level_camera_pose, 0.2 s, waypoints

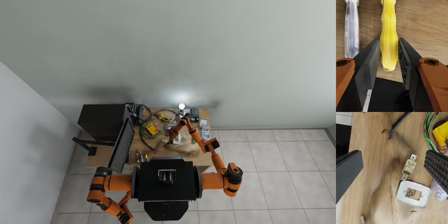R 4 1291 489, -37 93 -7, -17 0 99, 71. L -185 1508 347, -9 91 41, 97 -1 24, 21. Camera 1530, 1 86 52, 100 -1 0
R501823372463593493483500599071 L454877337491591541597499524021

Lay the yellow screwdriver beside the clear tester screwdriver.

R501823372463593493483500598073 L453878337490590542597500523000
